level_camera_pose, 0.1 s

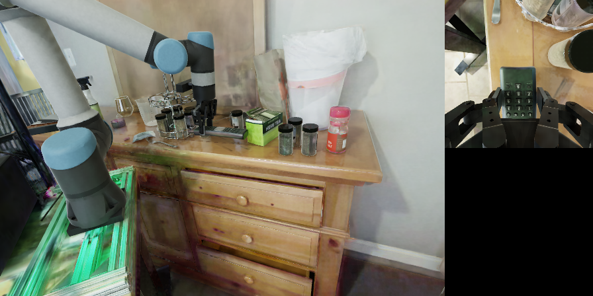R -91 284 749, -10 99 5, 44 0 90, 45. Camera 355, -5 44 89, 99 12 0
R477571437490599505544500590045

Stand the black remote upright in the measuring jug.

R482557436491599508548498588005
